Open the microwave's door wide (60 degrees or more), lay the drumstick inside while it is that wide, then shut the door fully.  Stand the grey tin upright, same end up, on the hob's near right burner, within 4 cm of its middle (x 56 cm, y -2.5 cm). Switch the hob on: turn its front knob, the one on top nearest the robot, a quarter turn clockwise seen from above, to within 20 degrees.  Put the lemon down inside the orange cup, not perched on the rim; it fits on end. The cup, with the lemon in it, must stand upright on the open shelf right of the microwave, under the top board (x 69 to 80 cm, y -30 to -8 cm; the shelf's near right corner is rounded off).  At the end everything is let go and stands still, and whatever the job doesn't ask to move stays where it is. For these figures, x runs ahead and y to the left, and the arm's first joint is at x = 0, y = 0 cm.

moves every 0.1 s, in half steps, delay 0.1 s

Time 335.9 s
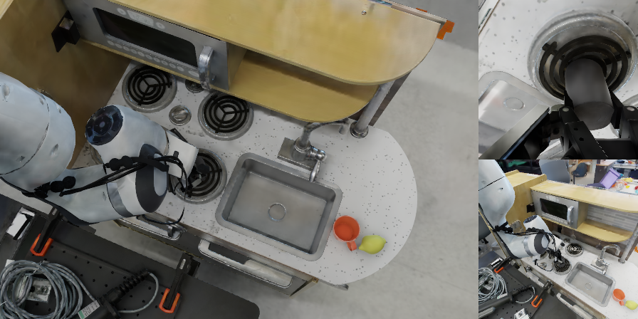C570 R478757336533594511467500594037e418606285

R499498498500500502528
R499498498500500502528
R498498500500500500520
R496496501500500500512
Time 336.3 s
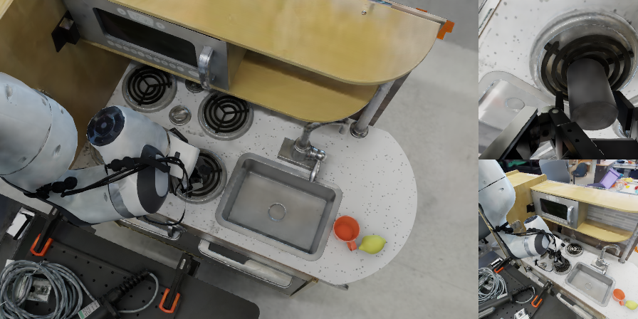C570 R479757336532594511468500595061e419606285

R495496503
R495496503
R496498501
R498498500
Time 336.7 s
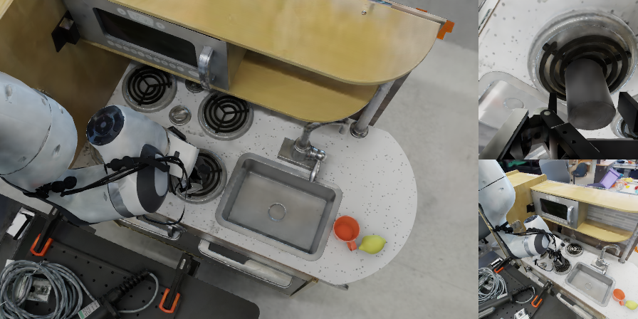C570 R478757337532594511467500595064e419605285

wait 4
R500480498
R500460498
R499420498498498501500
R495386495496496501500
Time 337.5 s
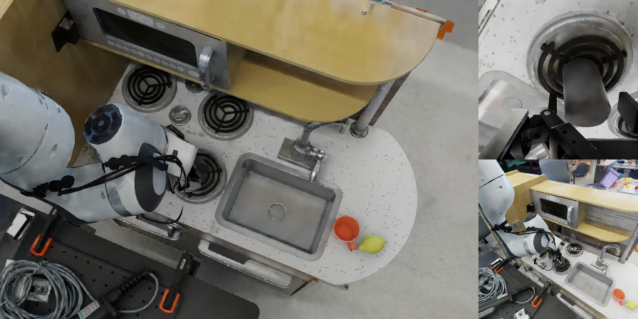C570 R478754337532594511468499595064e418602283

R470406486490482508500
R444438478484468515500
R420482472480460522500
R414510472479456526500
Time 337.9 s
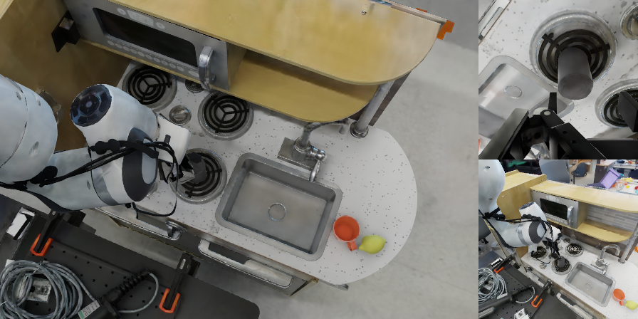C570 R470743336526596509457503590064e421592277

R421522476481454526495
R427526480483452525495
R430532482485454525495
R432538483487454526500
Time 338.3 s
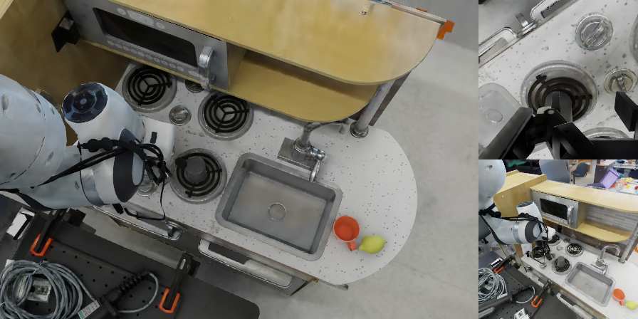C570 R456747332511599503437504578059e430589273

R445554488491462520500
R463568493494472515500
R480570499498482510500
R492574506499488506500
